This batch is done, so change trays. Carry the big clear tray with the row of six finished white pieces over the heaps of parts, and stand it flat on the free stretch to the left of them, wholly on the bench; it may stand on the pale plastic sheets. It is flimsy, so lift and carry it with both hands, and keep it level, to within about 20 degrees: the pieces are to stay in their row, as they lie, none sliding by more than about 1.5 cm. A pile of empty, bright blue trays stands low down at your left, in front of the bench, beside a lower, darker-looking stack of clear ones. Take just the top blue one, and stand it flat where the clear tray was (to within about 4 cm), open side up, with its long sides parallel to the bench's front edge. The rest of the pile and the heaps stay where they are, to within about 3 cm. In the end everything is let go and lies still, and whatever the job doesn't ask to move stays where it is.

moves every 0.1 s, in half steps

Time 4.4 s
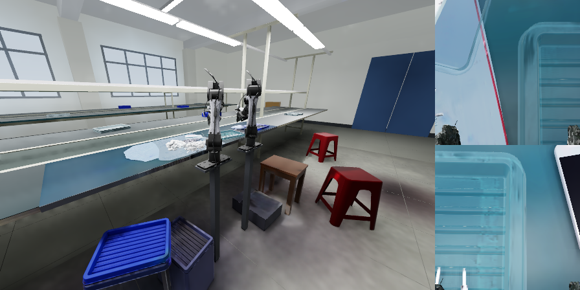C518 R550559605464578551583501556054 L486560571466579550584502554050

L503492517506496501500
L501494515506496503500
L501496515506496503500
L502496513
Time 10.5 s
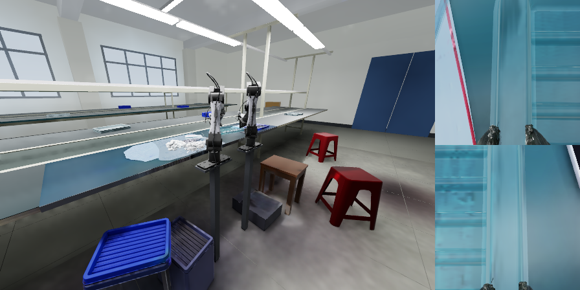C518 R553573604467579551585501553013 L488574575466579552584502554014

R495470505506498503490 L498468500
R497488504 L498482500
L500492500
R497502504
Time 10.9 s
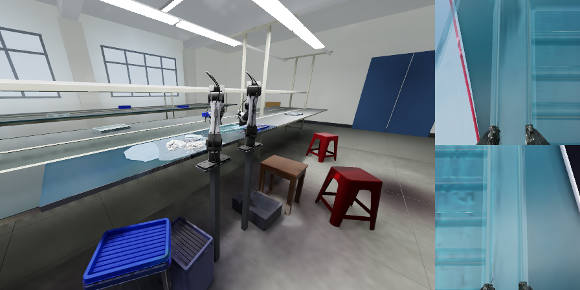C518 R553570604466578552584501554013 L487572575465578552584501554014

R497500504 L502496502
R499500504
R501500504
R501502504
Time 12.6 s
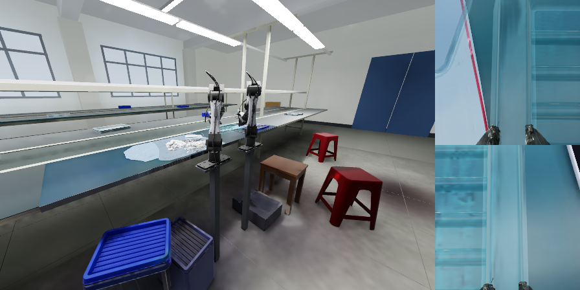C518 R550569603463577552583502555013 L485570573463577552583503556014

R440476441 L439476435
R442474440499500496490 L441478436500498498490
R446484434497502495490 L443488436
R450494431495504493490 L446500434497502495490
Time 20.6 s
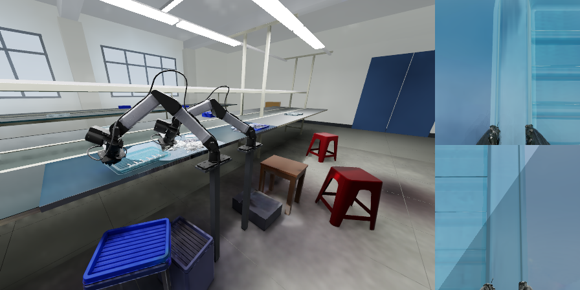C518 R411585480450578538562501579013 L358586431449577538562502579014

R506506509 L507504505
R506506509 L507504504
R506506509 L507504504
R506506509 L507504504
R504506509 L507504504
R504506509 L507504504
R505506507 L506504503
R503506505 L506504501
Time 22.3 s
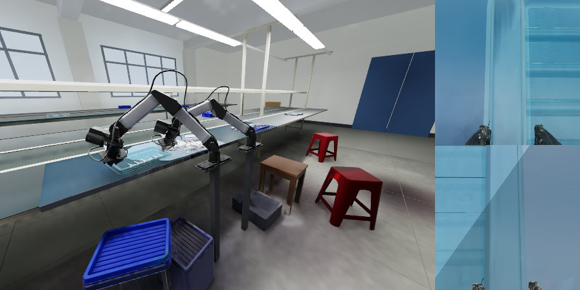C518 R412586481452577542562497578035 L362587433454578542563495578035

R499480496496498499529 L491492496498498502527
R489464492493498505500 L465478483489496516500
R482454488492498509500 L453468479488496522500
R482452488492498509500 L453466479488496522500
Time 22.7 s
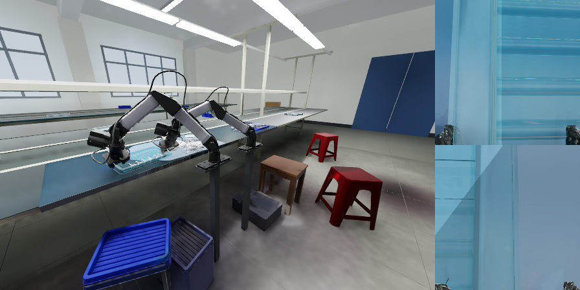C518 R414588482455578543562493578050 L365589435459579545563489577049

R480426488489498512500 L452442476485496524500
R476400485489498516500 L448416474482494527500
R478370488489498516500 L446386473482494529500
R480346488489498516500 L442356472482494531500
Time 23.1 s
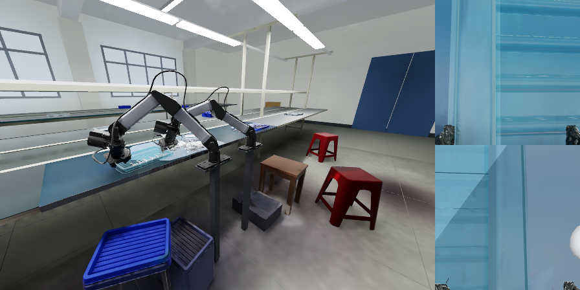C518 R414585482456578543562492578050 L367588435462580547563485576049

R483364491489498516500 L436360471481494535500
R489396492489498514500 L434374471480494539500
R499426496490498508500 L440388472481494537500
R499424496490498510500 L440396472481494537500
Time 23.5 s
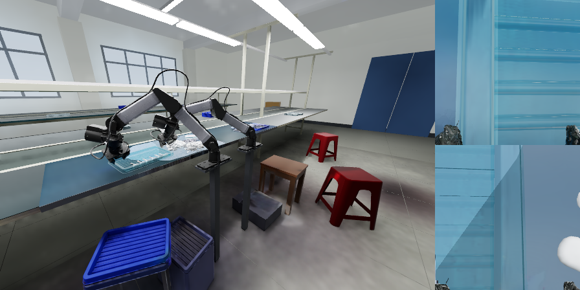C518 R413577482455578543562492578050 L367582435464581547562483576049

R497420493489498512500 L436390471481494537500
R495416493489498512500 L434388471480494539500
R495416493489500514500 L434388471480494539500
R491414492487500514500 L436398471480494539500
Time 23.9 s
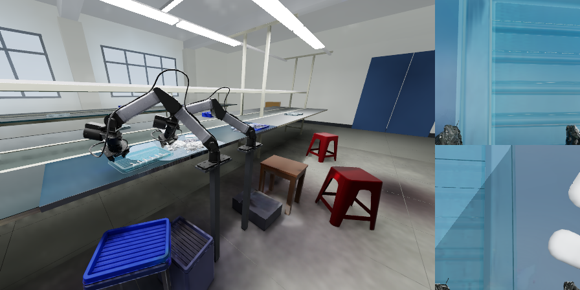C518 R415578482457579544562489578050 L367579435465581547562482576049

R487412491486500518500 L436402471480494539500
R484410489486500520500 L434404471480494541500
R482414488486500520500 L432404470480494541500
R482414488486500520500 L432406470480494541500
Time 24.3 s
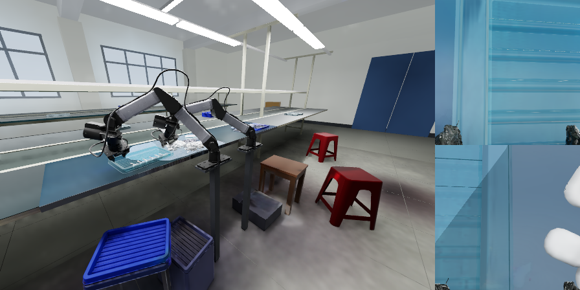C518 R415577482457579544562490578050 L367579435466581547562482576049

R484418489486498520500 L432406470479494543500
R487428491489498516500 L438414474480494539500
R493450493490498510500 L446432475483496533500
R495482493493498505500 L453456481486496528500
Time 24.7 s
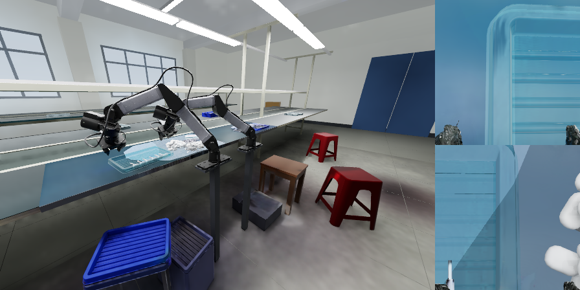C518 R413565482451577541562498578050 L363568433457580542563493578049

R497510493 L464484487492498519500
R499518496 L477502493496498511500
R498516498 L484506497499498506500
R498516500 L492508500
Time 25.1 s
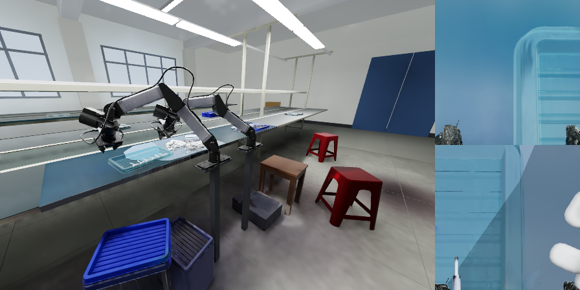C518 R413565481451578539561499579050 L359566431451578539562500578049

R498514500 L498510502
R498514500 L504512501
R498514500 L506514501
R500514500 L506514501
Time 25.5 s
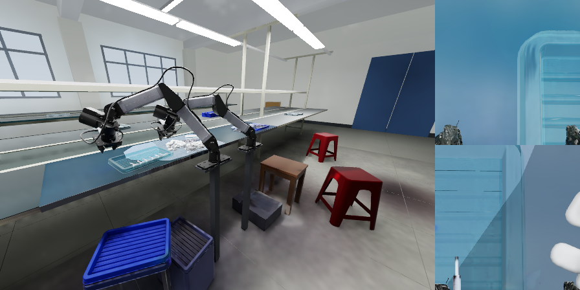C518 R413566481451578539561499579050 L358566431450577539562500579049

R500512500 L506510501
R500508500 L504508501
L504508501
L504508501
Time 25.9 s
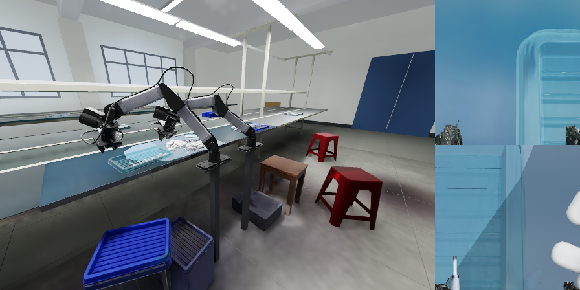C518 R413567481451578539561499579050 L358566431450578539562500579049

L504508501
L504506501
L502506500
L502506500
R522486512502504498500 L516506489500492498500
R544472523502506498500 L531504478500482498500
R566452535500510500500 L541496467500474500500
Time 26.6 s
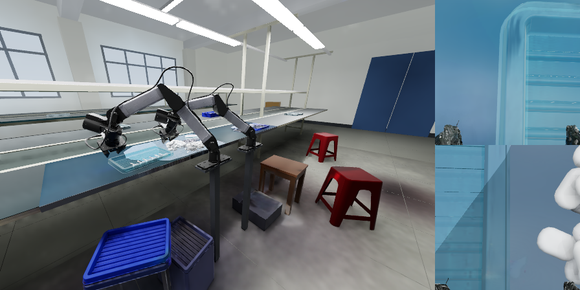C518 R418572483457580541561493579050 L364574432455580540559493580049

R568414540498512510500 L534462454496468511500
R557390540494514519500 L519436443492464521500
R557396544494516519500 L514434440489462522500
R562418549497518516500 L516446440490462518500
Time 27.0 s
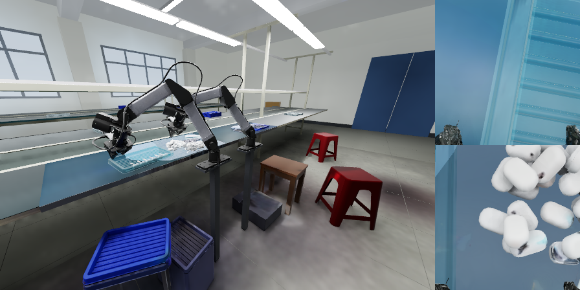C518 R429562489457580542565495576050 L372572427449580532546494589049

R567438552498518510500 L519458443491464515500
R571448555500518508500 L522462441493462515500
R570448557500518510500 L524460439491462515500
R570446559500520510500 L524456439491462515500
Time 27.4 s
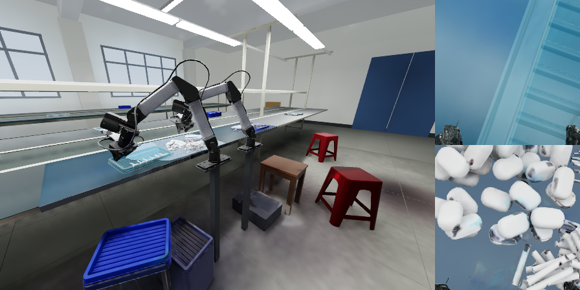C518 R441558496461581544570495572050 L379573422445581523531494595049

R570446561500520510500 L522454439491462517500
R572450561500520510500 L522456439491462517500
R576458562500520508500 L524458439491462515500
R576458560500520508500 L526458440489462514500
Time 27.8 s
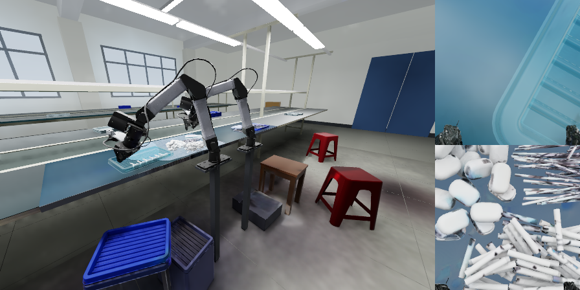C518 R452554505464581546575496566050 L386572416442580513515495599049

R576458560501518506500 L526458438489462514500
R576462560501518506500 L528460438489462514500
R580464560499518504500 L528460438489462514500
R584468559500518502500 L530462439489460512500
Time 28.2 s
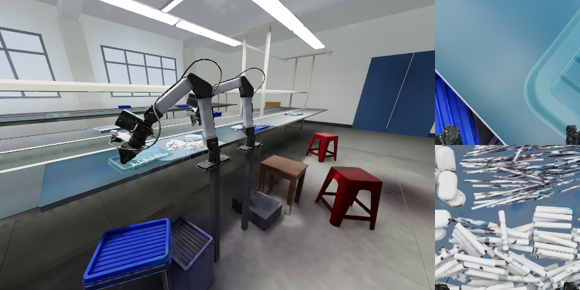C518 R462551513465580548580499560050 L393571410441580503499496600049

R585470557500518500500 L530462439489462512500
R589472556500518498500 L531462437489460512500
R591476555499516496500 L533462437487460512500
R594478553499516496500 L533464437487462512500
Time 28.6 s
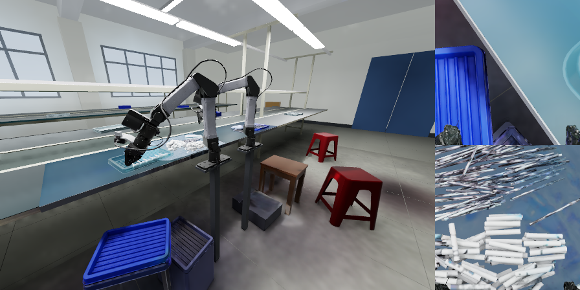C518 R472547523468580551585501552050 L400571405441581492482497598049

R596480553497514493500 L535464437487462512500
R596482549497514493500 L535466437487460512500
R595484547496512491500 L534468439487460512500
R595488543496510491500 L534470441487460512500
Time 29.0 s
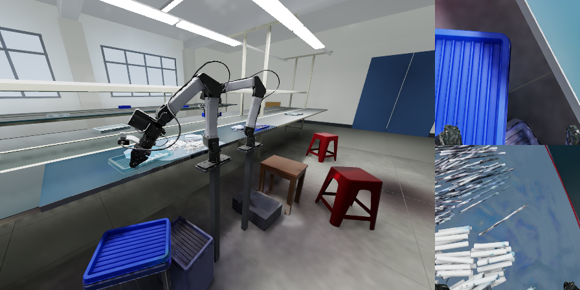C518 R484544532472580554590503543050 L407571399443580482466497594049

R595488543496508491500 L534472439487460512500
R594490541496506489500 L534472439487460512500
R592488540494506489500 L534474439486460509500
R590490538494506489500 L534476441486460509500
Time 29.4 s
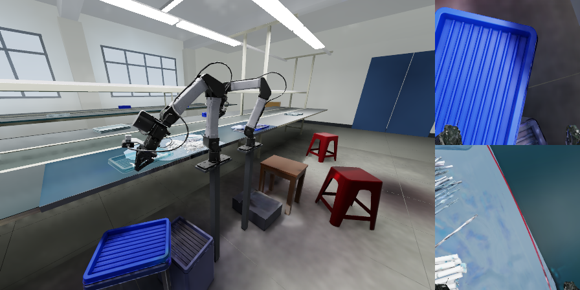C518 R497541542477580555594502535050 L413572394447581473451498587049

R591492536494504491500 L532478443486460509500
R591494534494504491500 L534482443486460511500
R590494532492502490500 L533484445486460511500
R584494531492502490500 L531484445484460511500
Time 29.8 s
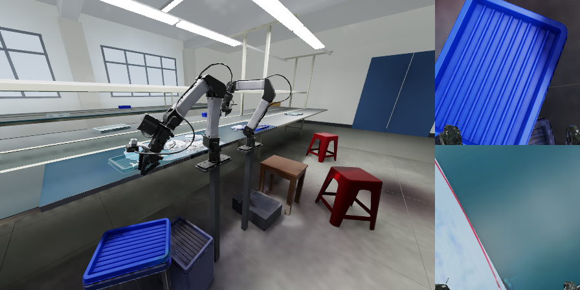C518 R510539551483581556596502526050 L419576390453581465438498578049

R580494530491500492500 L529484445484458511500
R578496528491500492500 L529486445484458511500
R574494527491498494500 L529490447484458511500
R572494526491498494500 L530498449484458509500
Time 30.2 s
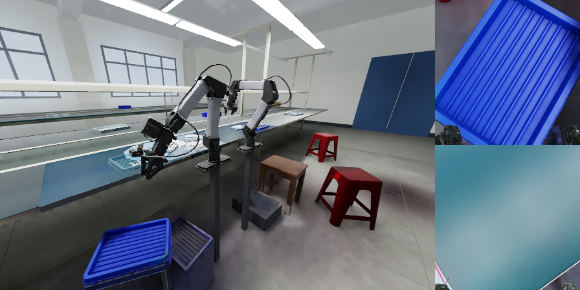C518 R521537558489582556598501519050 L424578387459580457427499569049

R570492526491498496500 L528502449484458509500
R564486527492496498500 L528508450484458507500
R560480528494496501500 L528520450485458505500
R557472532497496504500 L529528455487456506500
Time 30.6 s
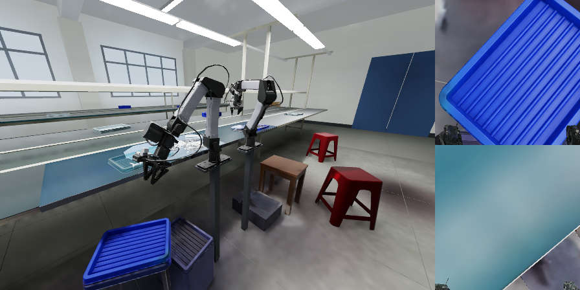C518 R537538566496585553600499510050 L429584384467579449416500554049

R552470537497496504500 L529528457487456506500
R552472539497496504500 L527530458485456505500
R549472542497494504500 L524532460485456505500
R545472541499494504500 L522534461485458505500
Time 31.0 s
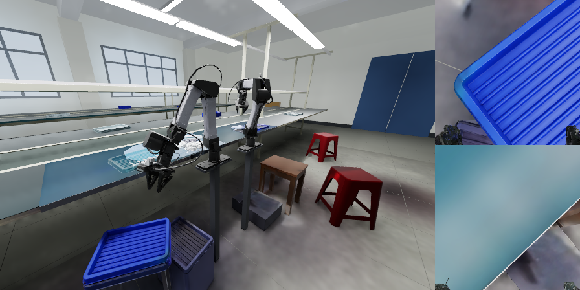C518 R549536574500586551600498503050 L433592382478580444408501539049

R534472535501494504500 L521544465485456505500
R527472530503494505500 L518554469482454507500
R514472523503492505500 L516544472482460507500
R501474515505492505500 L513548476482458507500
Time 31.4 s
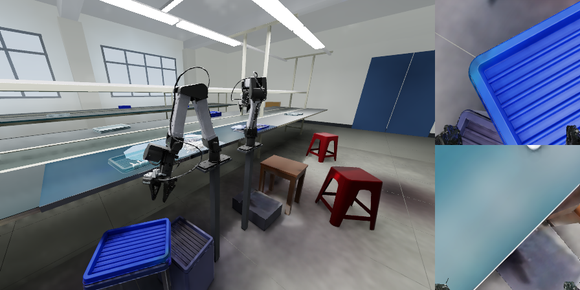C518 R556535579502587550600498501050 L437604381489580441402503522049

R491478506505490505500 L509548473480458506500
R485480501505492505500 L507548475480460506500
R487480502505494505500 L503548472480458506500
R489480502505494505500 L496546467478456510500
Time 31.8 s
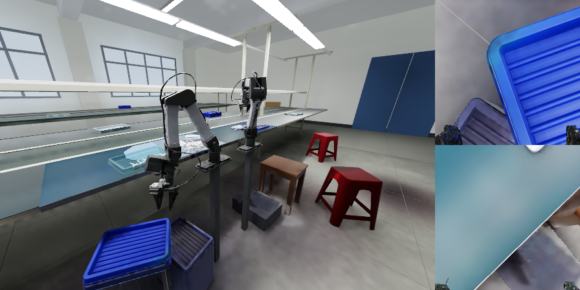C518 R555535579501587550600498502050 L441617382501580440400505505049

R489480502505494505500 L494544468478460508500
R489482502503494505500 L501544474480462506500
R494486499 L505536476481466504500
R496494497 L505532476481470502500
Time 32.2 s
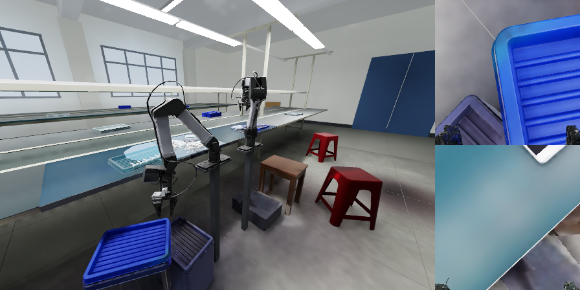C518 R554532580498585552600500505050 L441627381509579439401503489049

R499502494 L504526478484474501500
R501504494 L506520481484478499500
R501502496 L505508483484484499500
L509506485487486495500
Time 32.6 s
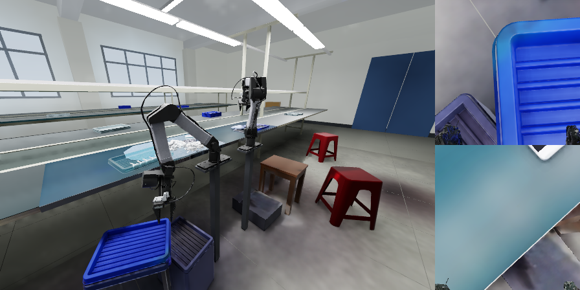C518 R554532579497586551600500505050 L441631380512578438402500480049

L511506488487488493500
L509508485487488493500
L511510488487488491500
L513510488489488492500
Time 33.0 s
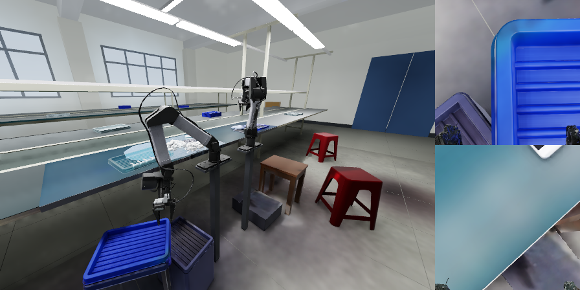C518 R554532579497586551600500505050 L440634380513577438403498476049

L514508489490490490500
L516504491490492490500
L518500491490494488500
L518496491490496488500
